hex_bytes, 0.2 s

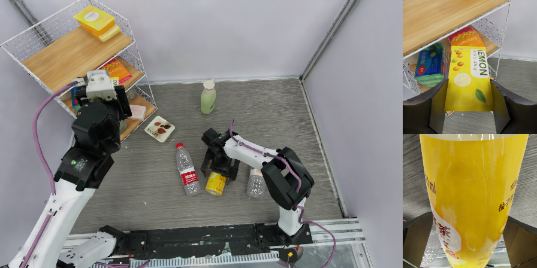R 67 898 238, -2 100 -9, 95 -1 -32, 88. L -261 503 364, -26 12 96, 96 10 25, 56. Camera 922, 0 90 44, 100 0 0

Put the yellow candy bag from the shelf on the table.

7FA8028017FF7FA80700068C76163C5B67E782BD41
